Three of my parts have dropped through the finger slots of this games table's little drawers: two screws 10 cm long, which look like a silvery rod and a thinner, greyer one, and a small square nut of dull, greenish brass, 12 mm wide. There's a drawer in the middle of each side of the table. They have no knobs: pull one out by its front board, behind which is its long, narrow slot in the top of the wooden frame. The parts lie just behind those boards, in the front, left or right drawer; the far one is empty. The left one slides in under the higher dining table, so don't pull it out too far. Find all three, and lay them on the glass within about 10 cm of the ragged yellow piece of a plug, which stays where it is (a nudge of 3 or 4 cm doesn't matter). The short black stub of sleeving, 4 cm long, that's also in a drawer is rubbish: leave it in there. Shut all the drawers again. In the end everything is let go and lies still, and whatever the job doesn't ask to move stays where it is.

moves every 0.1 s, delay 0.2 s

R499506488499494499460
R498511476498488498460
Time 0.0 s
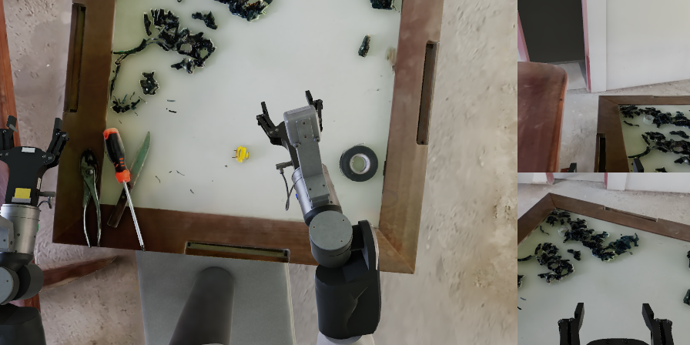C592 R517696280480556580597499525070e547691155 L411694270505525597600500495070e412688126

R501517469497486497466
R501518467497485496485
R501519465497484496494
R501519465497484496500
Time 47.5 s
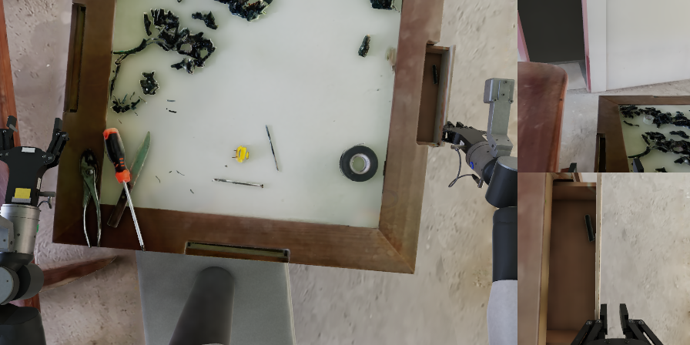C592 R611744274504591541600500490014e595650174 L411694270505525597600500495070e412688126

R489497504
R488497505
R490497504
R491497504
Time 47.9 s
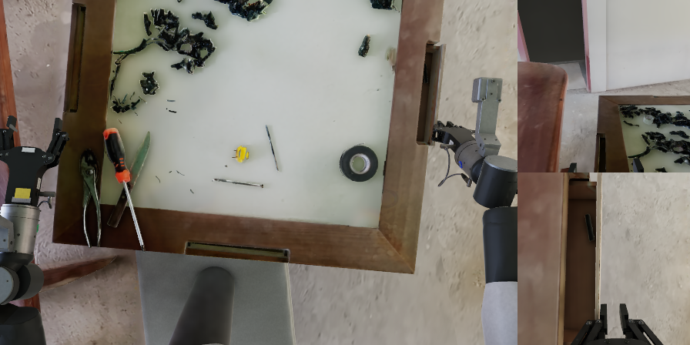C592 R606744274504591541600500491014e595651173 L411694270505525597600500495070e412688126

R492497504
R491497504
R493497504
R494497504
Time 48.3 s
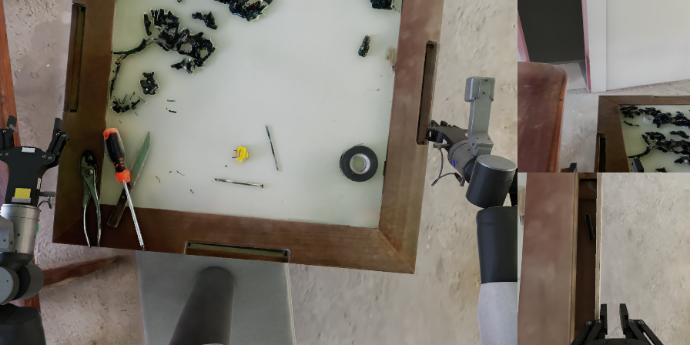C592 R603744274504591541600499491014e595652173 L411694270505525597600500495070e412688126

R494497504
R494497504
R494498504
R494498504
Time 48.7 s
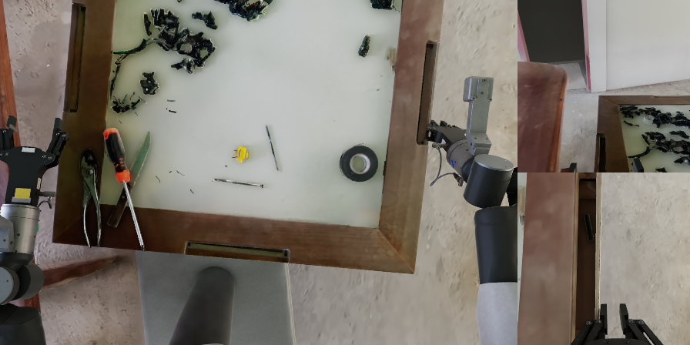C592 R603744274505591541600499490014e595651173 L411694270505525597600500495070e412688126

R495498504
R495498504
R495498504
R495498504
R495498504
R495498504
R495498504
R495498504
R498487503
R501476503
R501460504501499500540
R502450503501499499540
R506449503501500498540
R507455502501500497525
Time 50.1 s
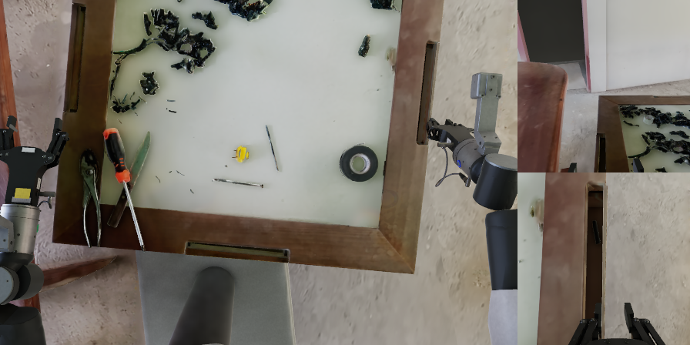C592 R601730275502591541600502491045e597645172 L411694270505525597600500495070e412688126

R506474502501500498513
R505490501
R503498500
R504497502
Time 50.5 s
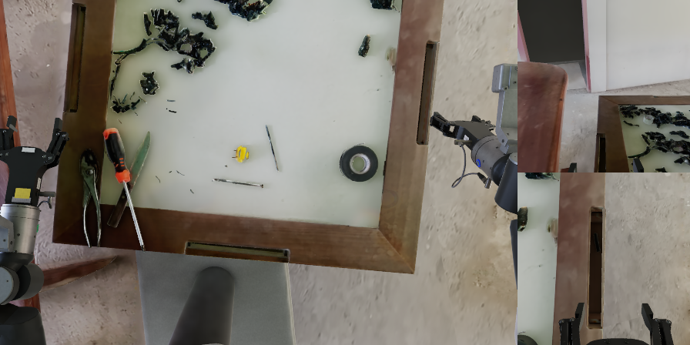C592 R602720275503591542600501491069e600637170 L411694270505525597600500495070e412688126

R504496502
R504496502
R503497502
R502499501
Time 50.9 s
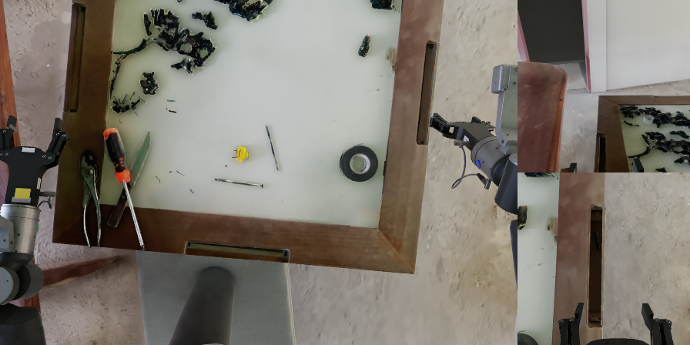C592 R602720275503591541600501491069e600637170 L411694270505525597600500495070e412688126

hold
hold
hold
hold
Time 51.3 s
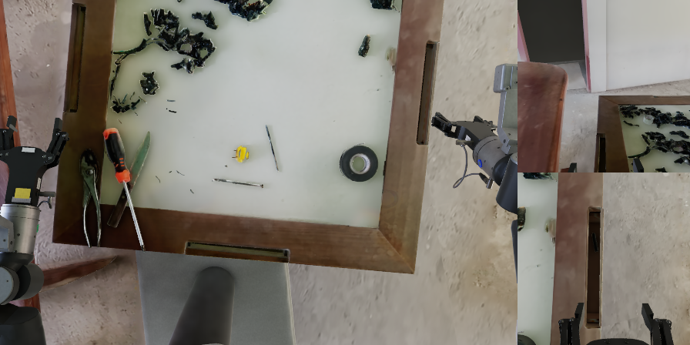C592 R603719275504591542600500491069e600637170 L411694270505525597600500495070e413688126

L500512506494498500481
L500523511488495501481
L501526515486494501488
L502527517486494501500
L502528518486494501500e502507535
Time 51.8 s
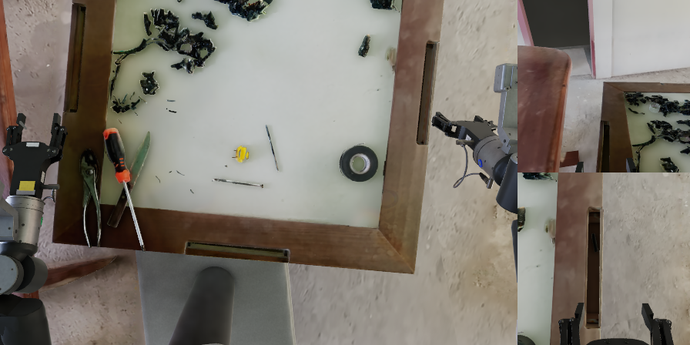C592 R603719275504591542600500491069e600637170 L411701272500537593600501500053e414690131

L503528518486494501500e502505537
L502527518486495502500
L503527518486495500500
L499526519488495500500
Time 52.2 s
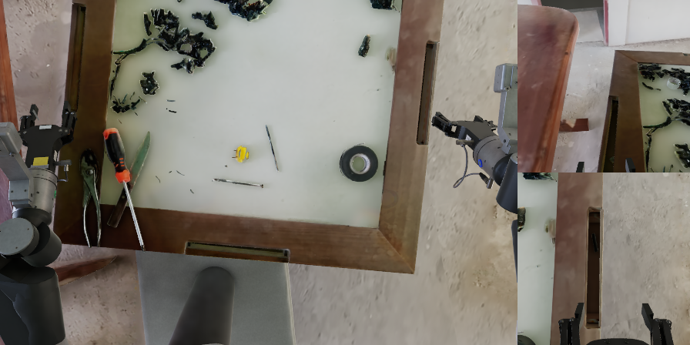C592 R603719275504591542600500491069e600637170 L410714278490556582600504509052e416692145

L496525520490495501500
L496515512494497501500e493498522
L495511512e484497515
L489512513499500501500
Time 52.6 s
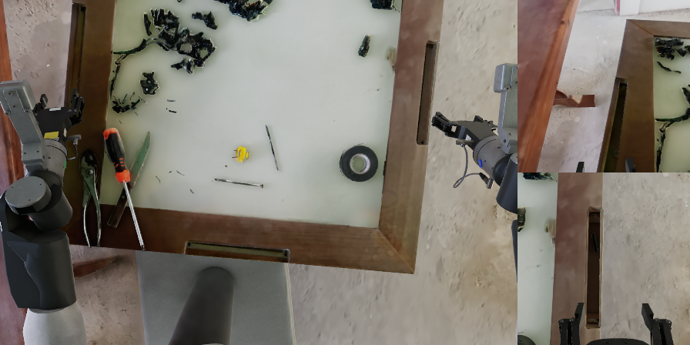C592 R603719275504591542600500491069e600637170 L410725285485569571599506515052e420692158

L490513512
L494507508499499500500
L494506507
L494505507e486497508
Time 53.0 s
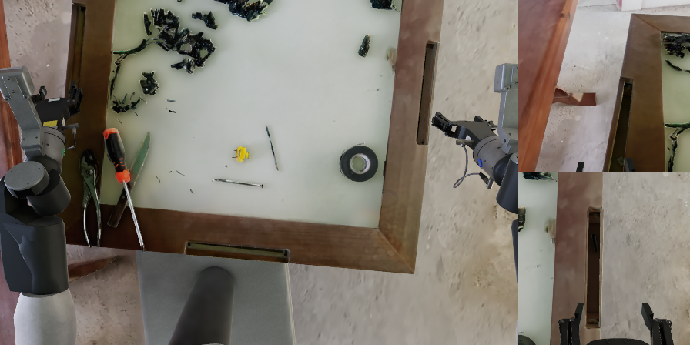C592 R603719275504591542600500491069e600637170 L406730289484570569599507515052e415691164

L494505506e484497507
L493504506
L496504506
L497504505
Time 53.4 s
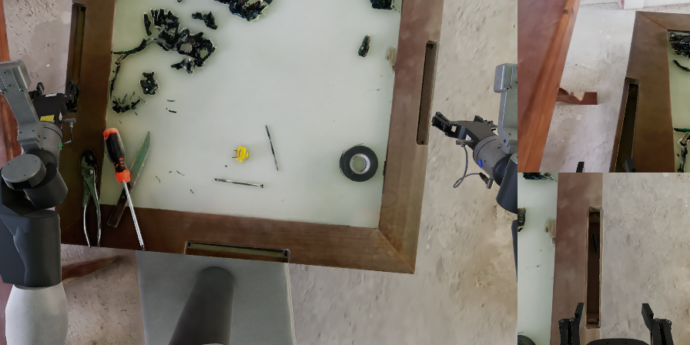C592 R603719275504591542600500491069e600637170 L404732292484570569598507516052e412691166

L497504505
L497503504
L499502502e492498502
Le493499501
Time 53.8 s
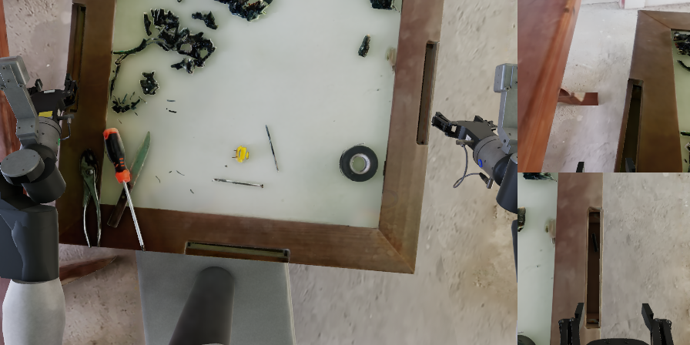C592 R603719275504591542600500491069e600637170 L403733293484570569598507516052e411690167

hold
hold
hold
L500506500
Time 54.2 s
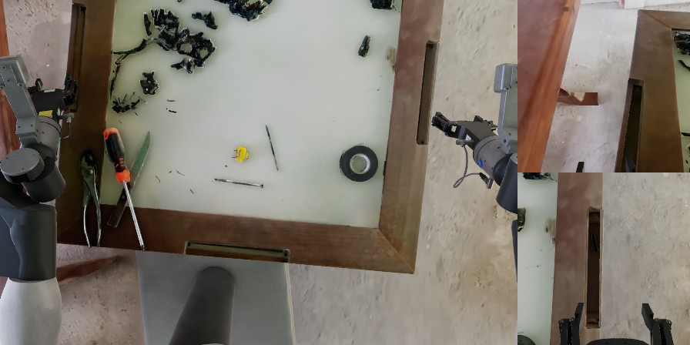C592 R603719275504591542600500491069e600637170 L403734294484570569599507516052e409690168

L500513499
L500516498
L500516497
L497511499500499500500
L494508499501497500500
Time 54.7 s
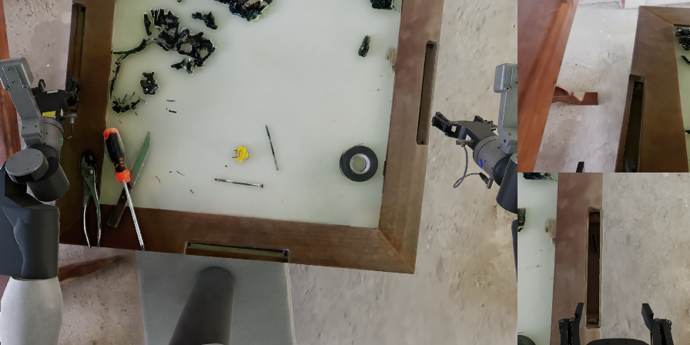C592 R603719275504591542600500491069e600637170 L403738294484570570598507516052e409690168

L490504500503492500500
L488503500505487500500
L485503500506484500500
L484503500507483500500e510500503
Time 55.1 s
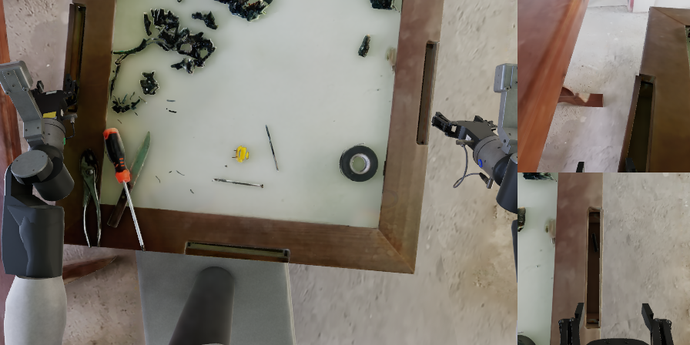C592 R603719275504591542600500491069e600637170 L399740294476566571596506527052e412690168

L483503500507483500500e506499506
L483502501506484502500
L483502501506484502500
L482502501506483501500
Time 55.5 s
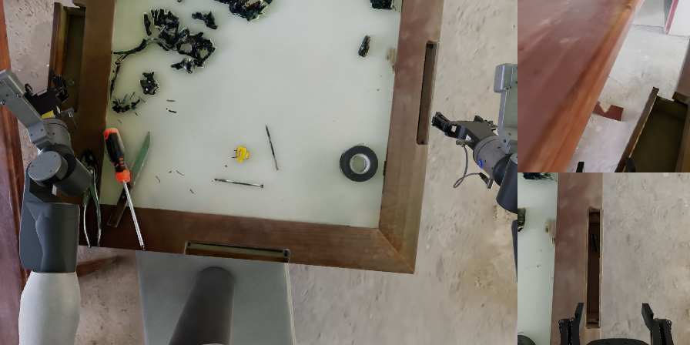C592 R603719275504591542600500491069e600637170 L393740294460559570588504548052e416690169

L481502501506484502500e503494519
L482502502506485502500e499492521
L496496494503492502500
L512490487
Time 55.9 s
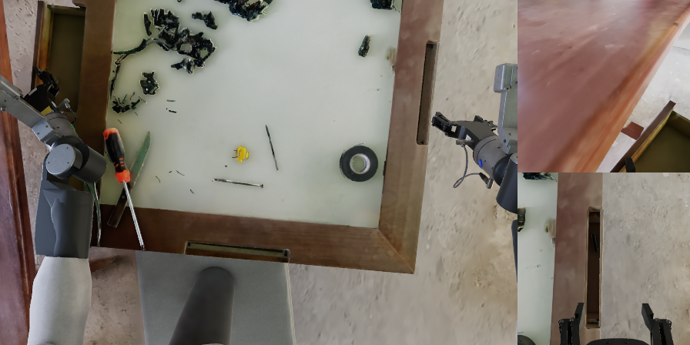C592 R603719275504591542600500491069e600637170 L385741295442551563574500567052e421689174

L522489483498503499472
L523489483496506498472e487507477
L521493486494510496483e478505479
L518494491493514496500
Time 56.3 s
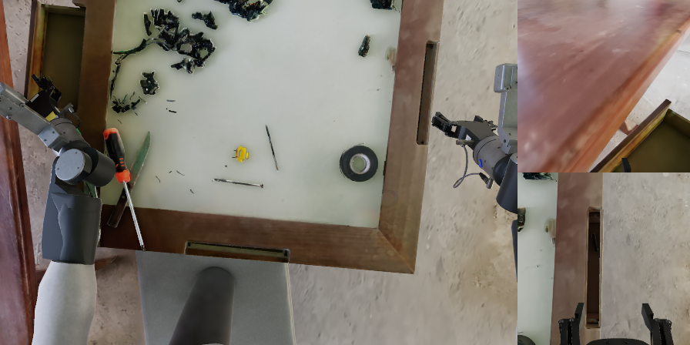C592 R603719275504591542600500491069e600637170 L389737290441552561572501569034e421690171

L517496492493514495500
L517497492493514495500
L509498495496508497500
L507498495496506498500e486499497
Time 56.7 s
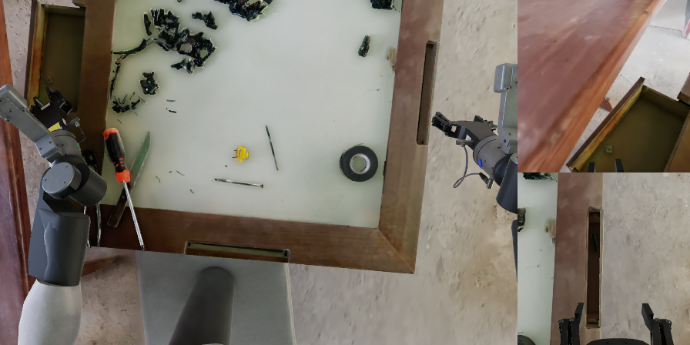C592 R603719275504591542600500491069e600637170 L397736286457563565584502554025e414691165

L510499494495508497500e484498497
L509496496496509498500
L506498498497505499500
L505499497498504499500
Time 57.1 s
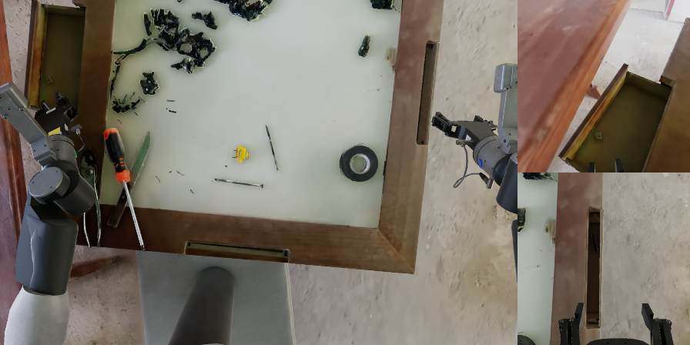C592 R603719275504591542600500491069e600637170 L401735284467569565590501544025e409691163

L507498497497505498500
L507499497497506498500
L506498498497505498500
L504498497497504498500
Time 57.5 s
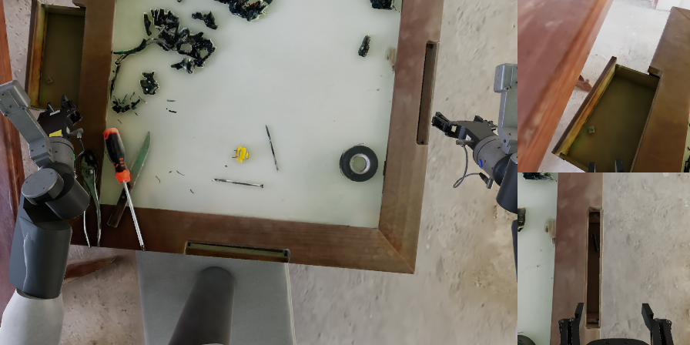C592 R603719275504591542600500491069e600637170 L405735282475573564593501536025e406690162

L502497499
L499498500
hold
hold
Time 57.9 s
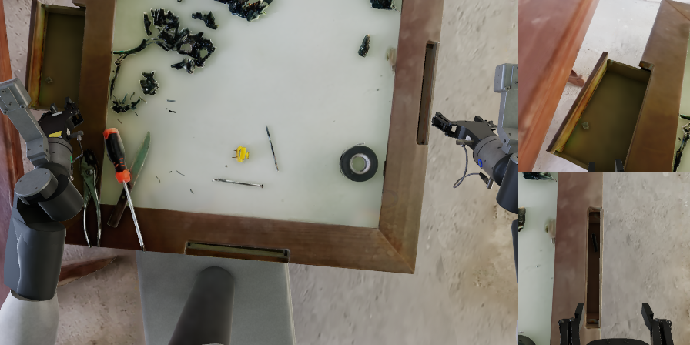C592 R603719275504591542600500491069e600637170 L406735282478575563595500533025e406690162

L499500502501493500500
L499500504501486501500
L503501506501483500500
L504500507501482499500
L503500507501482499500
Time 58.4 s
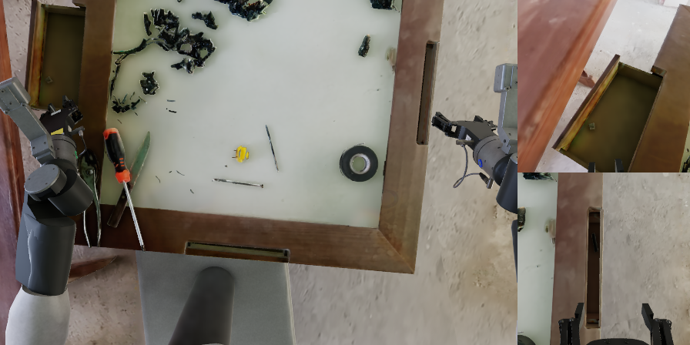C592 R603719275504591542600500491069e600637170 L405734282469574560589501545025e411691165

L503500507501482500500e519493525
L503501507500482500500e516491527
L504499508500483501500
L502501509501483500500
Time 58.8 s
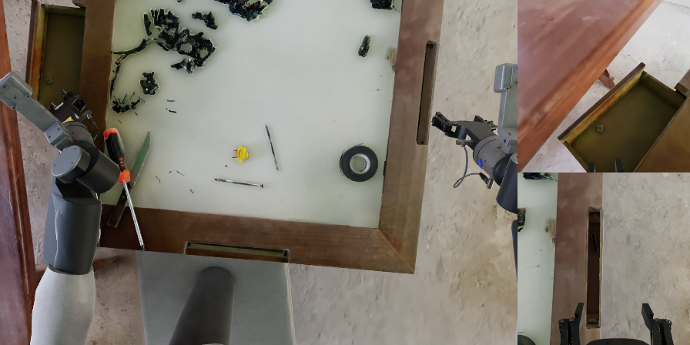C592 R603719275504591542600500491070e600637170 L404735284453573550574500568025e422689173

L499504510501483500500
L493511511500490500500
L492514511
L488514507e487494512
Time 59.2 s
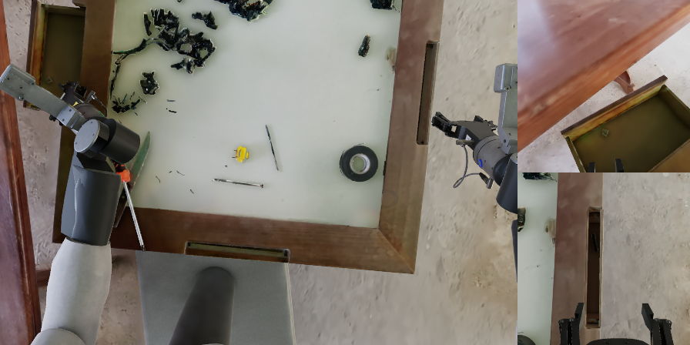C592 R603719275504591542600500491070e600637170 L404736288443572539556500583025e428684184

L492509505e487496509
L491504505
L494505505
L494506504
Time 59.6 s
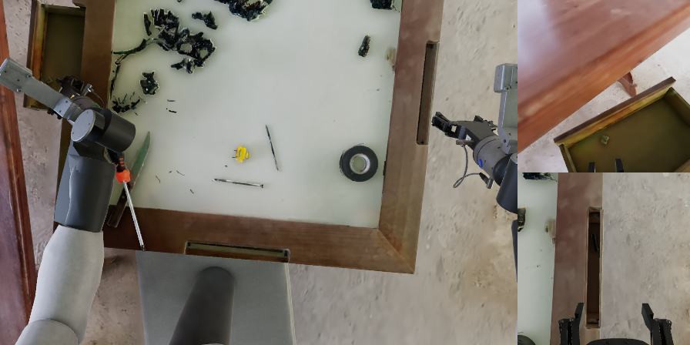C592 R603719275504591542600500491070e600637170 L400741291442572538555500584025e425681189

L495506503
L495506502
L495505502e491496506
L495505503e490495507
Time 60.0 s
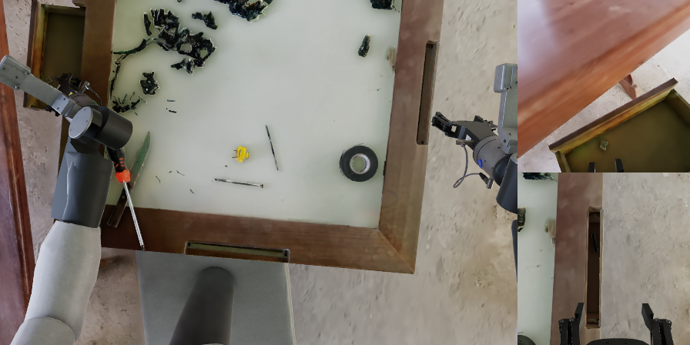C592 R603719275504591542600500491070e600637170 L399743292442572538555500583025e424680191

L494501504
L498500502
hold
hold
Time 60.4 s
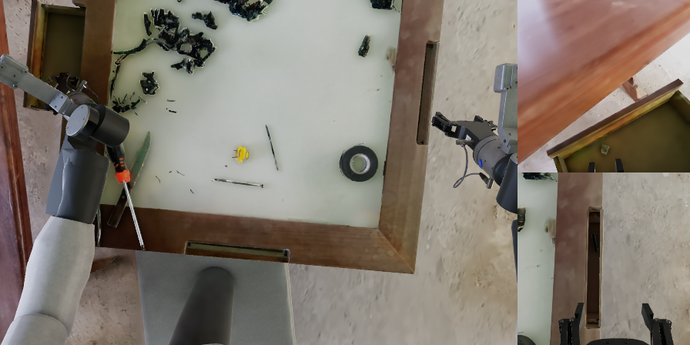C592 R603719275504591542600500491070e600637170 L397745293442572538555500584025e422679193

hold
L495506504
L492511507
L492510506
L495508505
L496508504
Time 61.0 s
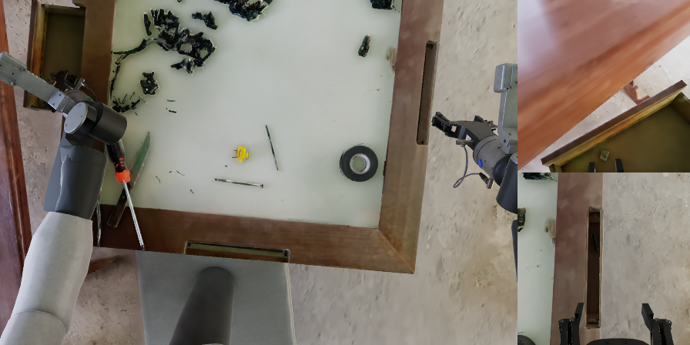C592 R603719275504591542600500491070e600637170 L395748295442572538555500584025e421677195

L497507503
L498505502
L498505502
L498506502e497492509
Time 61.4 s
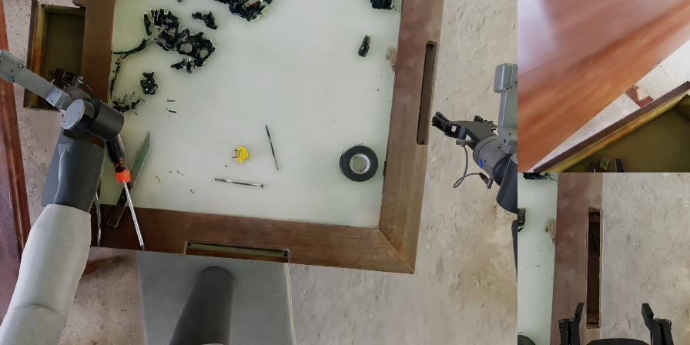C592 R603719275504591542600500491070e600637170 L393751296442572538555500584025e422674199

L498506502e498491510
L494502504
L497502501
L501502499
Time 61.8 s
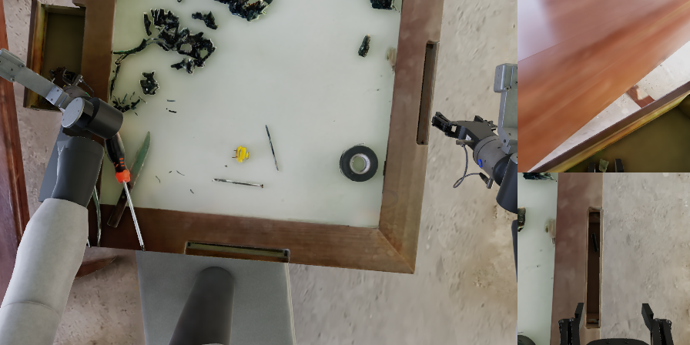C592 R603719275504591542600500491070e600637170 L392753297442572538555500584024e421672201

L502502499
L502502499
L502502499
L502502499
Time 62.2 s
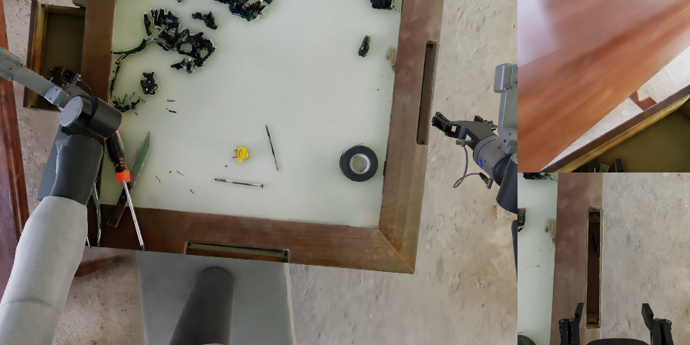C592 R603719275504591542600500491070e600637170 L391753298442572538555500584024e421671202

L502502499
L502502499
L501502499
L501502499
L501502499
L501502499
L501502499
L500503499500500500475
L499503500500500500475
L500502500500500500487
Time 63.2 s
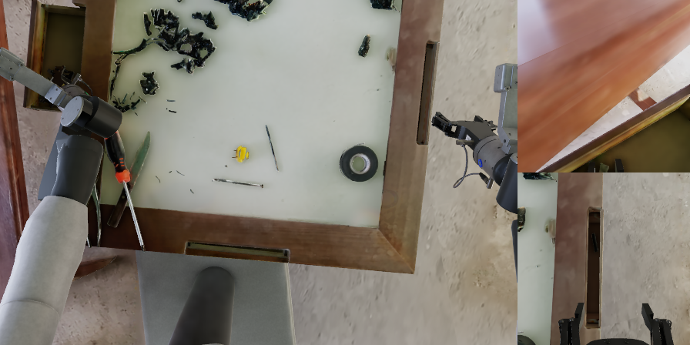C592 R603719275504591542600500491070e600637170 L391753298442572538555500584019e422671202

L500502499500500500490
L500502499500500500490
L500502499499500500490
L503493496
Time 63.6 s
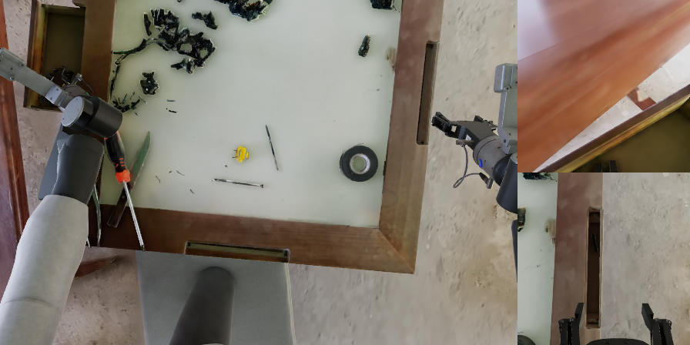C592 R603719275504591542600500491070e600637170 L391753298442572538555500584010e422671202

L506485492
L510478490
L515475488
L519474489
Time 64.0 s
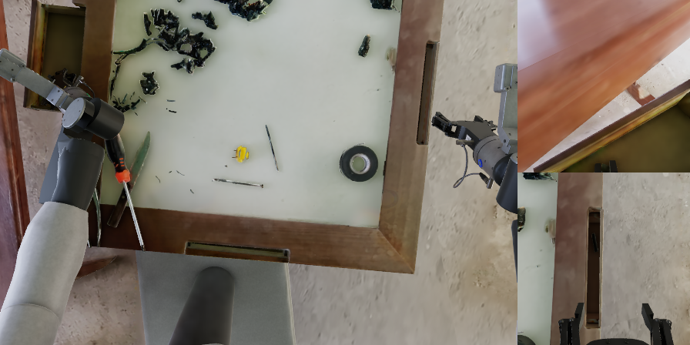C592 R603719275504591542600500491070e600637170 L394749294442573537554501584010e420675197

L519473489e494510486
L518474489e494508488
L516474490
L509484494
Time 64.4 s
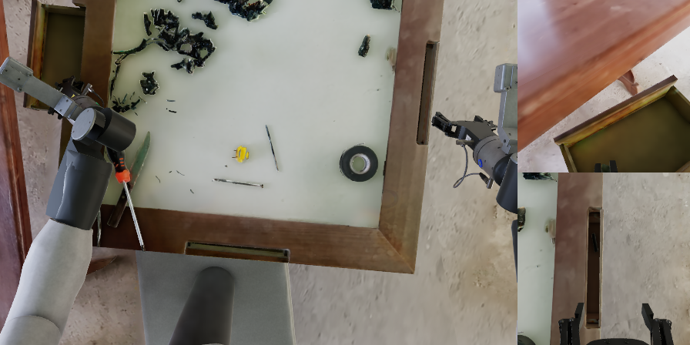C592 R603719275504591542600500491070e600637170 L401740290442573537554501584010e419680191

L502494499
L498498500
L497498501
L497498501
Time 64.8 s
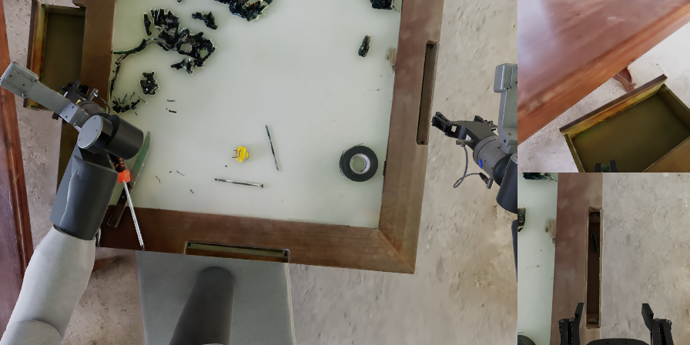C592 R603719275504591542600500491070e600637170 L405736287442573538555500584010e418682188

L497498501
L498498501
L499498501
L499498501
hold
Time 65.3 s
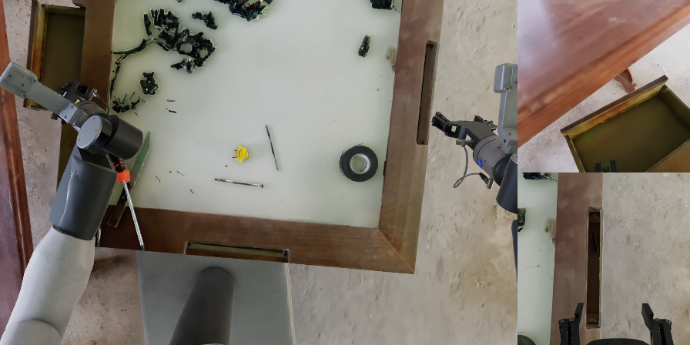C592 R603719275504591542600500491070e600637170 L405735287442572538555501584010e418682188

hold
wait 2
L511494499
L523489498
L534491495500504498490
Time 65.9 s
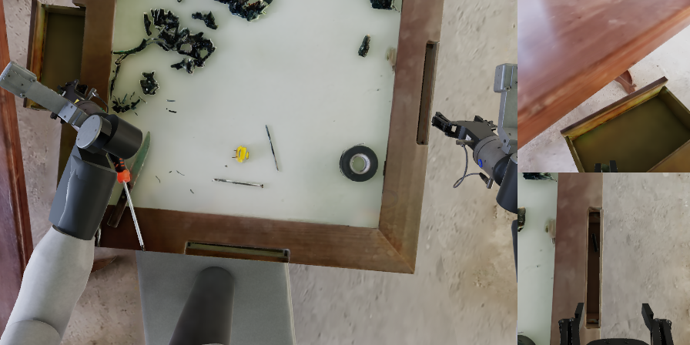C592 R603719275504591542600500491070e600637170 L405734288441572538555501584010e419682188

L536495491499506497490
L534497489500510499490
L536500489500514499490
L534502487499517499490
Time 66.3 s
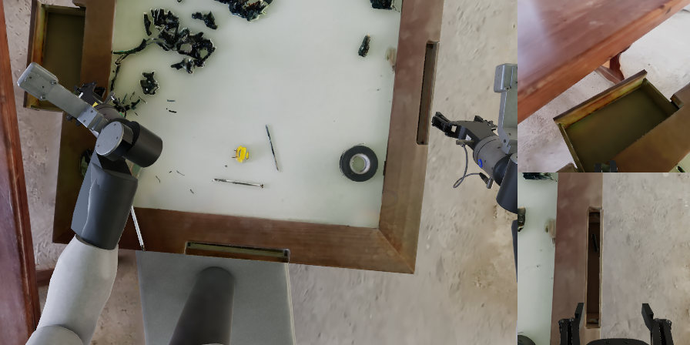C592 R603719275504591542600500491070e600637170 L418729286445571543562500579010e428685183

L533502487499518499490
L533502487500518500490
L533503487500518500490
L533503486499518500490
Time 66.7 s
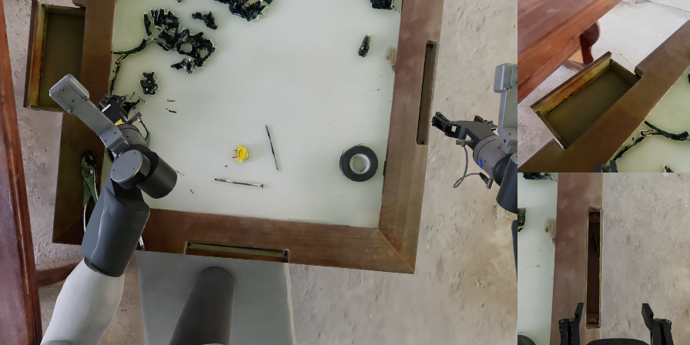C592 R603719275504591542600500491070e600637170 L432729282458572555579500561010e426688175

L533502486499518500490
L533502487500519500491
L533502487500519500490
L532502486500518500491
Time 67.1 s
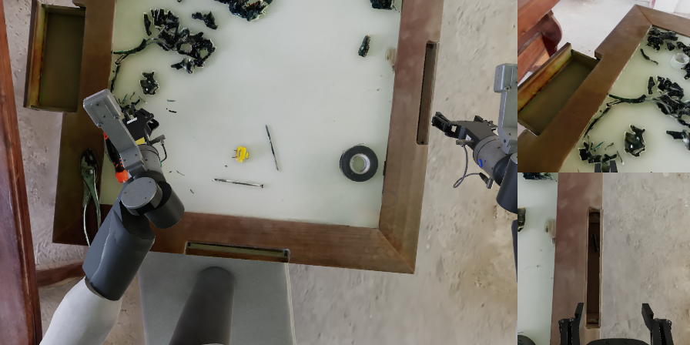C592 R603719275504591542600500491070e600637170 L444729278472572563591500541010e422690169

L533501487500518500491
L533502487499518500491
L533501487499518500491
L532501487500518500491
